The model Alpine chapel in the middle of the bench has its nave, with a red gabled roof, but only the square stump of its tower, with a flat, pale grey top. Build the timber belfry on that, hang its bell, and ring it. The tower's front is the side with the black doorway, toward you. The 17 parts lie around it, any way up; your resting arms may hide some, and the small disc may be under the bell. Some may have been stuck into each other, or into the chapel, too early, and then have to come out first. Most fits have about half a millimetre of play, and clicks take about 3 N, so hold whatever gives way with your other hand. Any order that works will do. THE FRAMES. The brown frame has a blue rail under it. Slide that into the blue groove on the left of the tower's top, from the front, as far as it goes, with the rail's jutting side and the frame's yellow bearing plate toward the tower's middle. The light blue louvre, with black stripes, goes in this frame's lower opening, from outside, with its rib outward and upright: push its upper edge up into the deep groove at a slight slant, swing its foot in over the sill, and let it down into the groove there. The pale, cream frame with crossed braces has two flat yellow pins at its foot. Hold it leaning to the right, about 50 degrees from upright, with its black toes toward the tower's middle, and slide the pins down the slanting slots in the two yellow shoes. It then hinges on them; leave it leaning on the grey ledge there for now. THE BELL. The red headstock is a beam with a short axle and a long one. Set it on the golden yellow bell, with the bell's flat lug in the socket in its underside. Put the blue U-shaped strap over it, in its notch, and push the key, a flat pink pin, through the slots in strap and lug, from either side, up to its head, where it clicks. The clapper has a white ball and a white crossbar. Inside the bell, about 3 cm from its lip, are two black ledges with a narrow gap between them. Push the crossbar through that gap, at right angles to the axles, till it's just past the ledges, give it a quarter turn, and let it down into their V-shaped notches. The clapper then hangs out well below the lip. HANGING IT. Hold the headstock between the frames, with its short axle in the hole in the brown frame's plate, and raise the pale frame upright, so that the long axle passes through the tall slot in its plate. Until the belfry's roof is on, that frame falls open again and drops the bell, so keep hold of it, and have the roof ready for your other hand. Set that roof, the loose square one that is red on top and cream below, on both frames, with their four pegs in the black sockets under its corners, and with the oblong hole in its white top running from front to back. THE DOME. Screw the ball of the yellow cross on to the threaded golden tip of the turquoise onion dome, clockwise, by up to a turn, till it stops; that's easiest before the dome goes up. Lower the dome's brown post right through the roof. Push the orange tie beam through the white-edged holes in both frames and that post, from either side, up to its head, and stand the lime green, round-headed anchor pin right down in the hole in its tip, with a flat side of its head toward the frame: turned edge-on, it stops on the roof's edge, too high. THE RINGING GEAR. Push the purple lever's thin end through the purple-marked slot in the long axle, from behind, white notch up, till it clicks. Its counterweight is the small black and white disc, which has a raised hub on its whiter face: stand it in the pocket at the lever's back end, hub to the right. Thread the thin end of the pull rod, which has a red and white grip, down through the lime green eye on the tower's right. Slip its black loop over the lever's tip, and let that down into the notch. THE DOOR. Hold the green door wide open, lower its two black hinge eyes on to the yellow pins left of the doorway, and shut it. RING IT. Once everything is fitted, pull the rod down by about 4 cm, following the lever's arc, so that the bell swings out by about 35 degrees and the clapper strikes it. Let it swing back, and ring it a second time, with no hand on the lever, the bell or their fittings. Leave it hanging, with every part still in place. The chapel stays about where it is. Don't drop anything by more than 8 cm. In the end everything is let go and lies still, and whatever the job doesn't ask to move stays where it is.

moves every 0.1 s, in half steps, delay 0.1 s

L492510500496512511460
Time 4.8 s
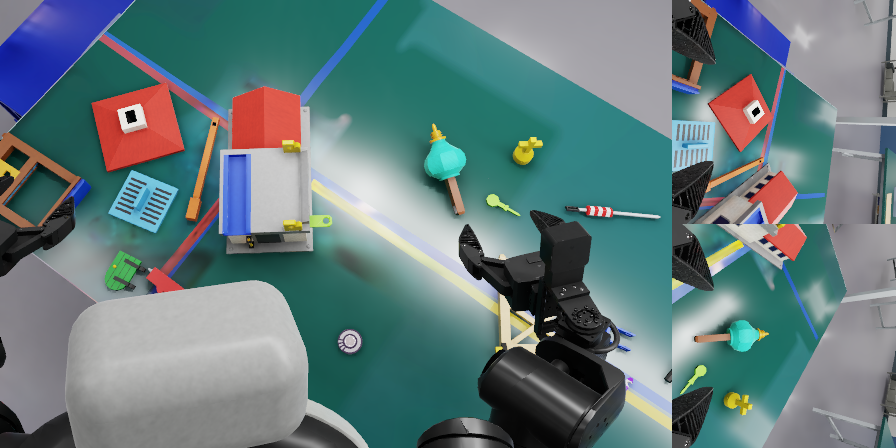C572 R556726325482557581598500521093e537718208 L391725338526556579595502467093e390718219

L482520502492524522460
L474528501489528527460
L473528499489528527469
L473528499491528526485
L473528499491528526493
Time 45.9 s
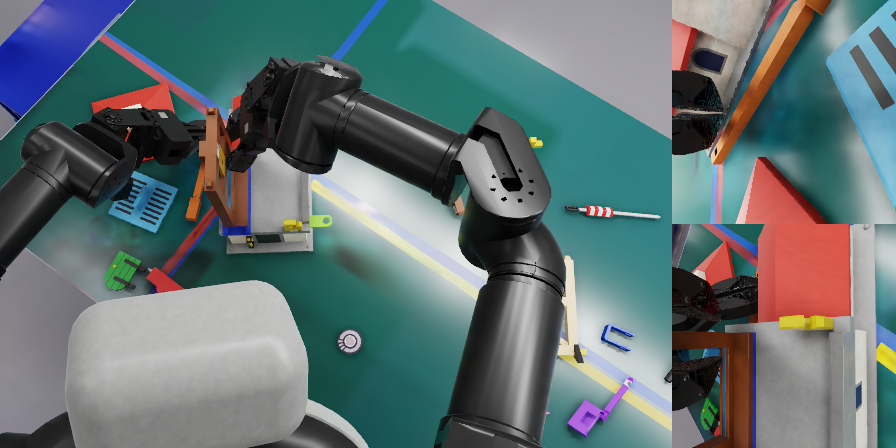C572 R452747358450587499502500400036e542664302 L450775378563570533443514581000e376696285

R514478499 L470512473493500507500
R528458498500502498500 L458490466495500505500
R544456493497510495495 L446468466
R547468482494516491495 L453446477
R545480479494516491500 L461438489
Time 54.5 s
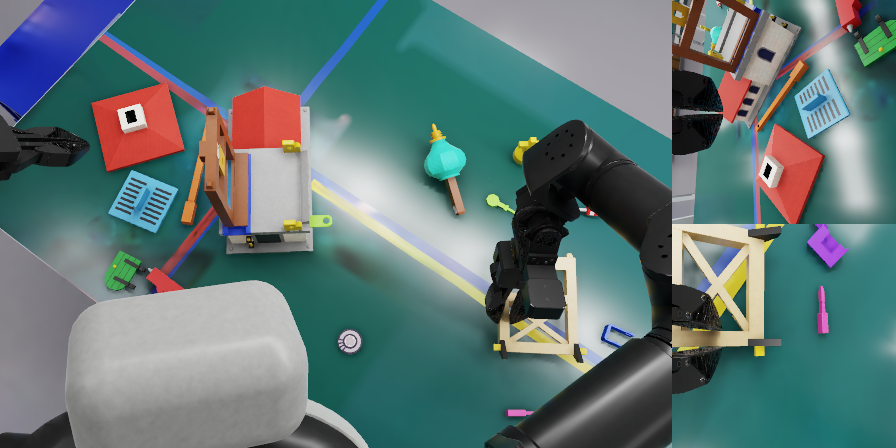C572 R565767293497591458401502510016e584651278 L402730354561573531442514580000e339657258

R468474533507520493490
R469476531507520493490
R463478540508524490490
R464478536507518494490
R466478535509520492490e506492491
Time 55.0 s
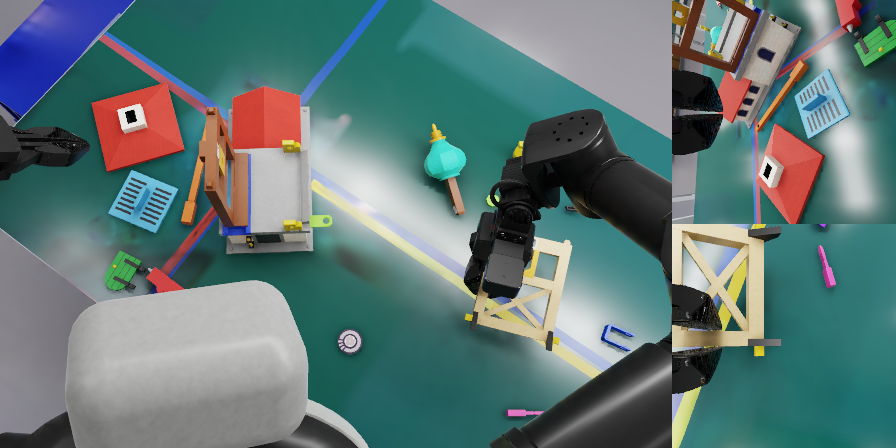C572 R555761303496594465405507530016e585646276 L402730354561573531442514580000e339657258

R460478543510526490490e506494491
R458478535507520496490
R460478537507518494490
R458480545508524490490
R458480537507518494490
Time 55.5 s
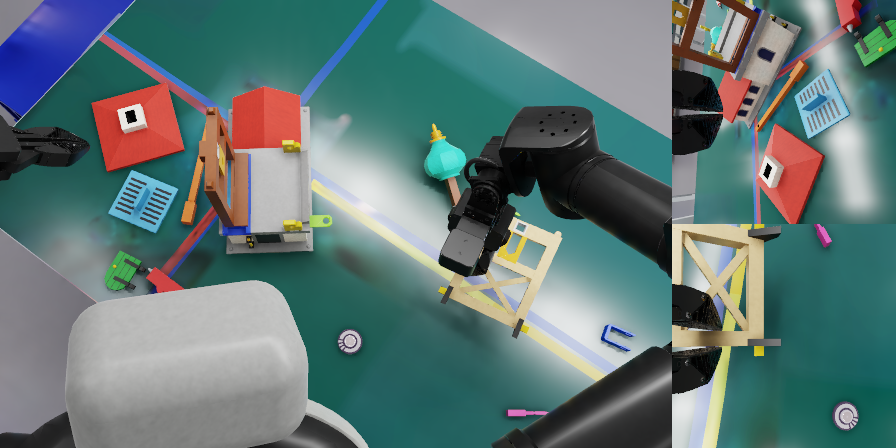C572 R545757313497596473415512551016e585643276 L402730354561573531442514580000e339657258

R460478537507520494490
R458478543508526490490
R458478537509518492490
R458478537509518494490e489498515
R456478544509524492490e484500520
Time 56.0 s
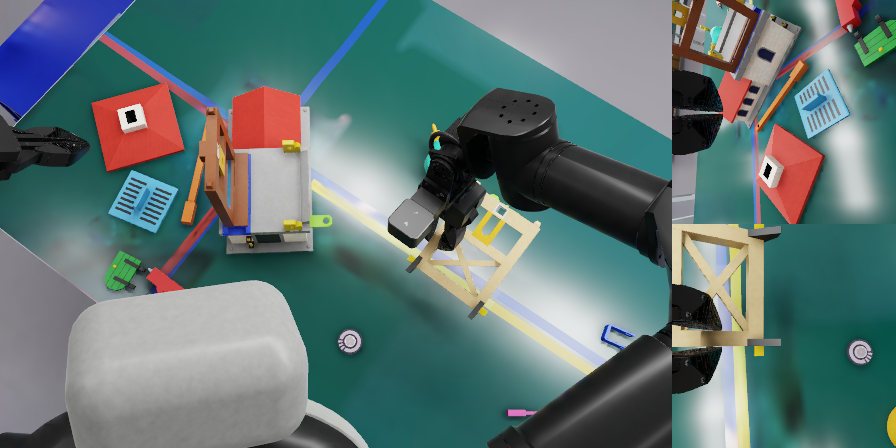C572 R535752324499598481430513570016e580640281 L402730354561573531442514580000e339657258

R456482535507518494490
R458482533507518494490
R455480542509526492490
R457480537507518494490
R457480537507518493490
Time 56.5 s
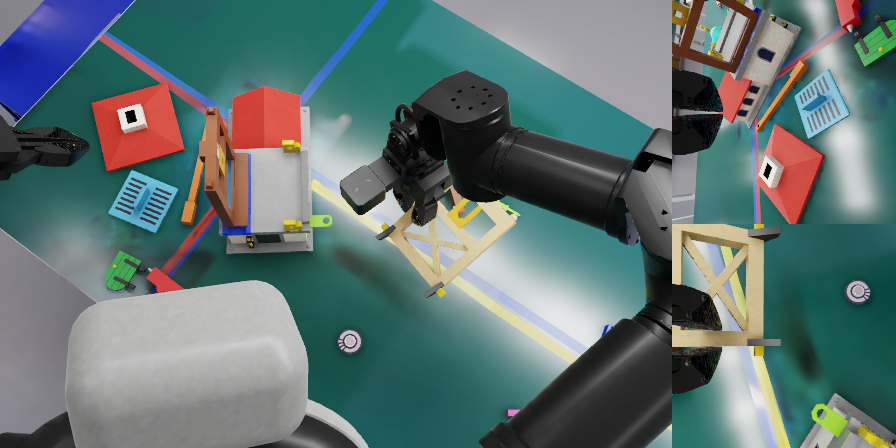C572 R525747333502599487445512583016e574639287 L402730354561573531442514580000e339657258

R458480545508526490490
R457482539509520494490
R459482539509520494490e462508526
R458480545509526492490e451510532
R457482537507520494490
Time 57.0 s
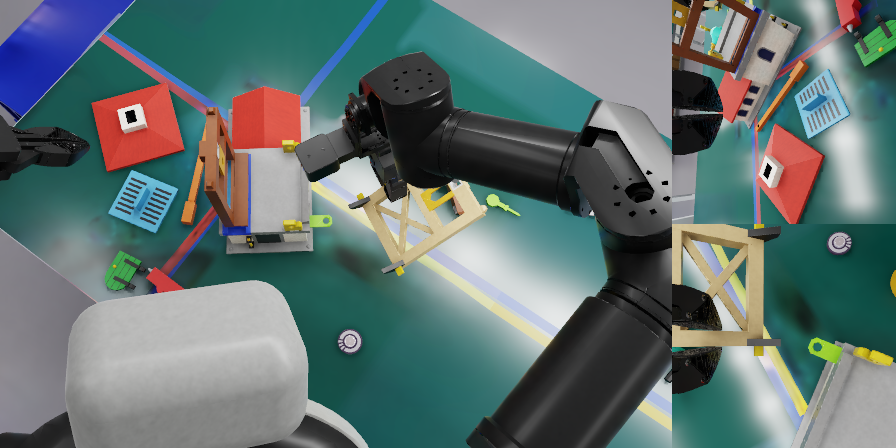C572 R514743344508600494465508593016e563639295 L402730354561573531442514580000e339657258

R457482539507520494490
R456482546509526492490
R457482539507520494490
R460486533507516494490
R467490531507518493490
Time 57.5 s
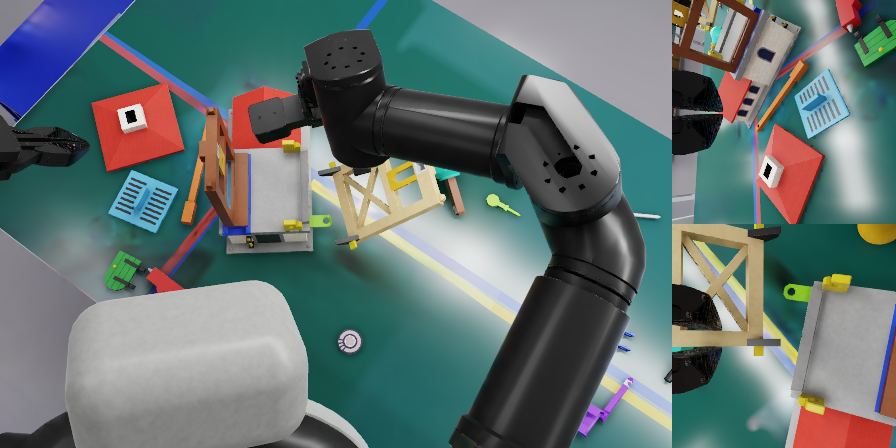C572 R506739352513599498481504598016e551640301 L402730354561573531442514580000e339657258

R463490530505516495490
R472492524504514497490e462518512
R483496518504510497490e475518507
R484500511502508500490
R484500509502506498490
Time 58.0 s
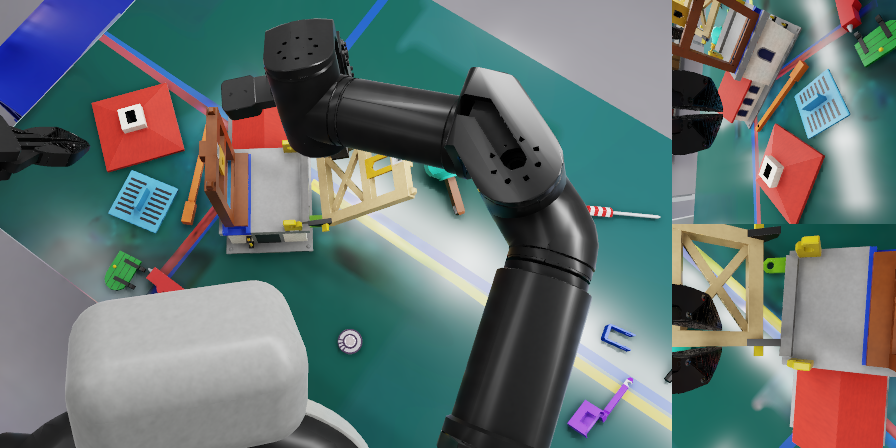C572 R499738357516599500491501600016e541643304 L402730354561573531442514580000e339657258

R485498509502506498490
R487500507
R493500507502506500490
R491500508502506500490
R489500506502506500490
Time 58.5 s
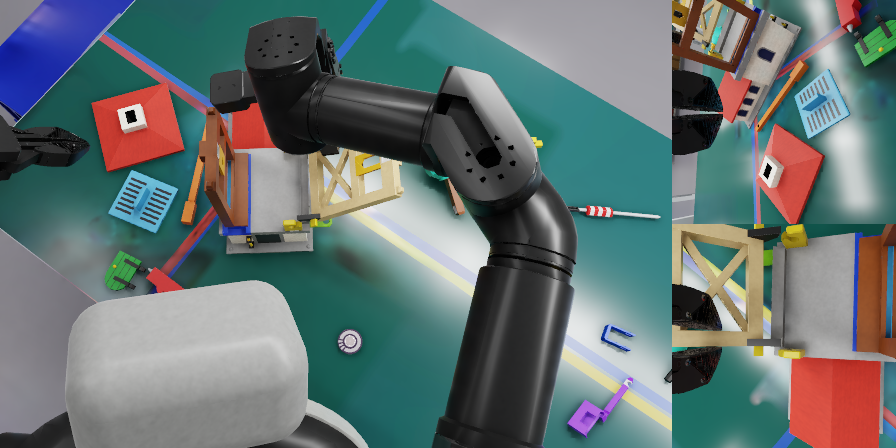C572 R496738359517599501496500600016e536644305 L402730354561573531442514580000e339657258

R493498506
R497498505e498514500
Re500512500
hold
hold
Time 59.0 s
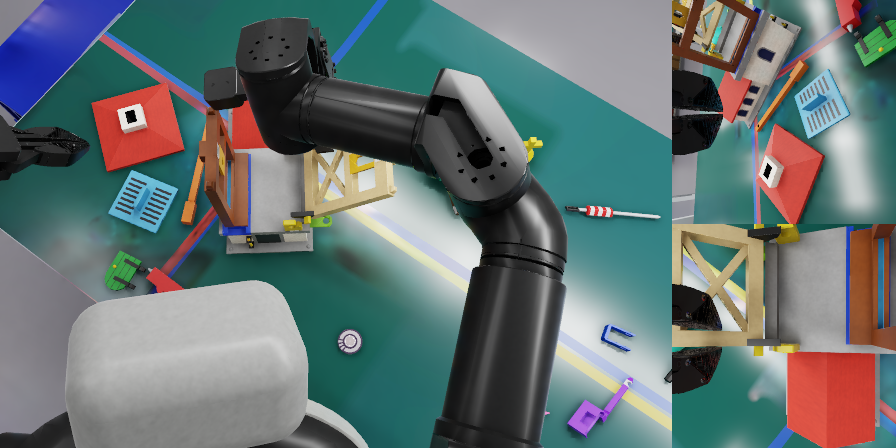C572 R495738359517598501497499600016e535646305 L402730354561573531442514580000e339657258

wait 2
R500500500
R498500498498500500490
R494502499
R492506500
R489510498
R489510498
